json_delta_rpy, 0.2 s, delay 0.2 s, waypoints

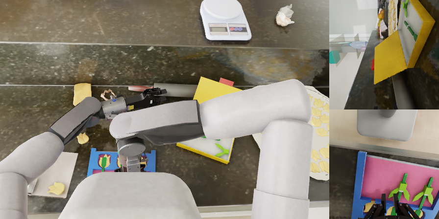R 281 23 56, 0 0 -100, -13 99 0, 14. L 573 -86 86, 31 -95 0, 0 0 -100, 29. Camera -7 11 846, 56 -11 -82, -6 -99 9

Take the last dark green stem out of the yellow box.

{"right": {"position": {"x": 21.8, "y": -51.5, "z": 0.0}, "rotation": {"roll": -0.2, "pitch": 0.0, "yaw": 12.4}}, "left": {"position": {"x": -0.7, "y": -0.4, "z": -0.3}, "rotation": {"roll": -0.1, "pitch": 0.3, "yaw": 0.3}, "grip": 0.42}}
